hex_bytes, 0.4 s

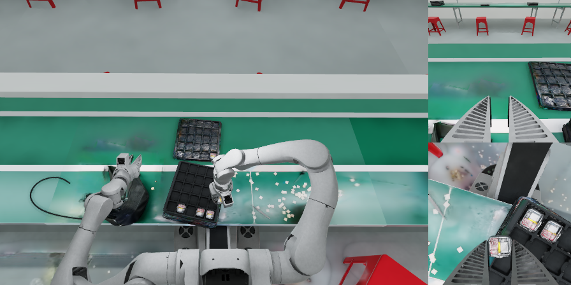R 42 1210 439, 0 100 0, -95 0 -30, 41. L -383 1146 636, 0 58 82, 100 0 0, 30. Camera 1341, 1 84 54, 100 -1 0

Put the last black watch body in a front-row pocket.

7C7A207CF80A813451B35800800800800800800BE0
